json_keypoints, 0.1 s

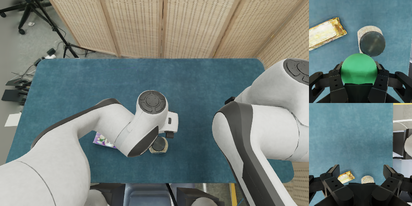R 324 -255 299, -4 2 -100, -100 4 4, 85. L 317 3 161, -2 3 -100, -100 3 2, 54. Camera 168 -22 861, 38 3 -93, 6 -100 0
{"right": {"points": [328.7, -257.4, 418.9, 376.3, -256.9, 296.9, 271.6, -252.2, 301.2]}, "left": {"points": [319.2, -0.4, 281.0, 279.8, 4.0, 161.8, 353.6, 2.2, 160.3]}}

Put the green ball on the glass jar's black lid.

{"left": {"points": [286.9, -20.5, 283.2, 249.4, -19.4, 163.3, 323.4, -20.7, 163.0]}}
